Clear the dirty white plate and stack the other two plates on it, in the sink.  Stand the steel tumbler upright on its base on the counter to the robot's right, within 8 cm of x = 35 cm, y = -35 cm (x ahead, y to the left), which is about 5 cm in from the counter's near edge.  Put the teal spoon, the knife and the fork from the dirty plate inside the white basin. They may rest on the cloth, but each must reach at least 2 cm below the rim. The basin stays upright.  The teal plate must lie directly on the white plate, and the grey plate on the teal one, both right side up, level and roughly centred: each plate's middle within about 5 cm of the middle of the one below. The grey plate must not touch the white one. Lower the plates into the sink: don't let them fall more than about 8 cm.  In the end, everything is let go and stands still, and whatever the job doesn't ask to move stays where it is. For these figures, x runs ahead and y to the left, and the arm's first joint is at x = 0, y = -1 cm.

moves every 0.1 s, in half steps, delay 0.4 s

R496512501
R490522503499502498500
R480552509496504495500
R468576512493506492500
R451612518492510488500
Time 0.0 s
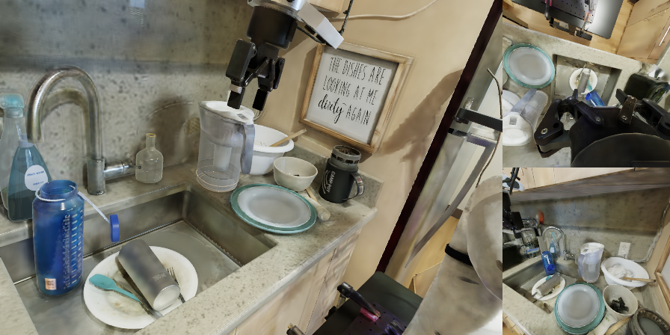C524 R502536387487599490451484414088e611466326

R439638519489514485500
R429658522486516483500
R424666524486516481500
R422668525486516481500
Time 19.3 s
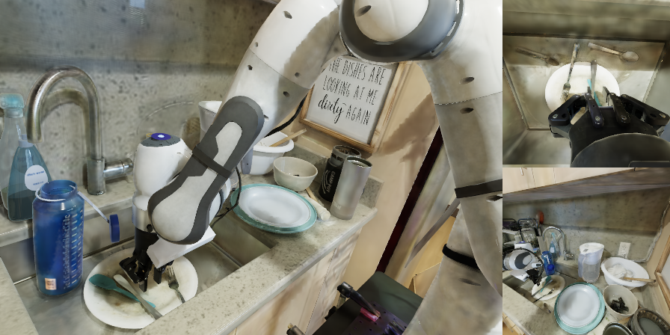C524 R465642382499600500435499424032e541491360

R504494499
R504496499
R504496499
R504496499
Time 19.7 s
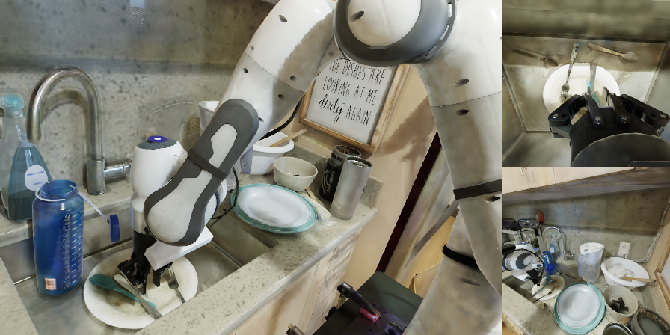C524 R465642382500600500435500424032e540492360

R504496499
R504496499
R504496499
R504508501
R506522500
R506548500
R504574501
R501586504
R494590506
R487576511504500505500
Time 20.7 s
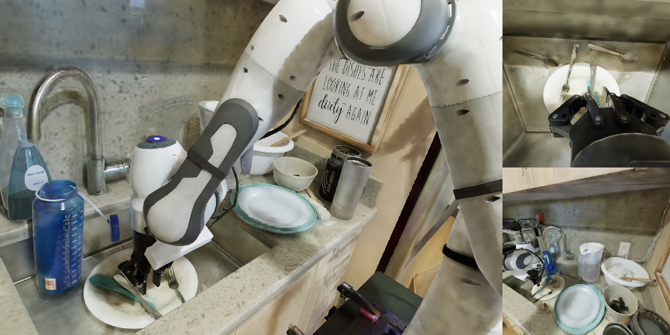C524 R466643382501600499435500424032e540492361

R483562512506500505500
R481548512506500505500
R481538512506498505500
R482530510506500505500
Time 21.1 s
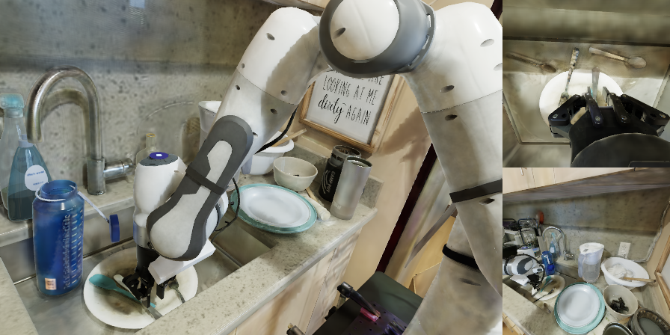C524 R468652380502600498435500424032e537496362

R483524512506500505500
R485520511506500505500
R485518511506500505500
R487516511506500505500
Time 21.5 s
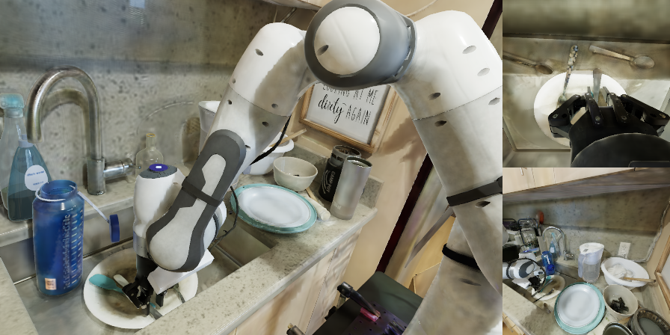C524 R468657380502600498435500424032e534500363

R487516511506500505500
R490516507
R493512504
R496508501502500499469
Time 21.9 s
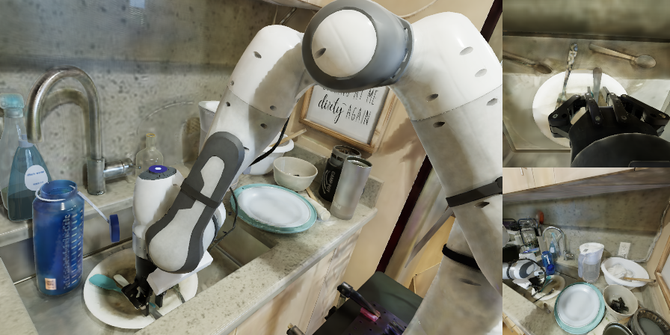C524 R468657381502600498435500424032e534501363

R498502501500500500469
R500500500500500500472
R502498499499502498482
R502498499499502498486
